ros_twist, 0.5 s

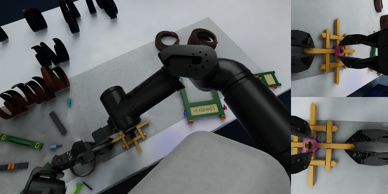R 347 16 30, 0 -1 -100, 100 10 0, 31. L 341 111 13, 6 -83 -55, -100 -6 0, 12. Camera 165 21 872, 34 -17 -93, -44 -90 0

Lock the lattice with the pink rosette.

right_twist: {linear: {x: 0.000, y: 0.000, z: 0.000}, angular: {x: -0.01, y: 0.00, z: 0.00}}
right_gripper: {position: 0.044}
left_twist: {linear: {x: 0.000, y: 0.000, z: 0.000}, angular: {x: 0.00, y: 0.00, z: 0.00}}
left_gripper: {position: 0.026}
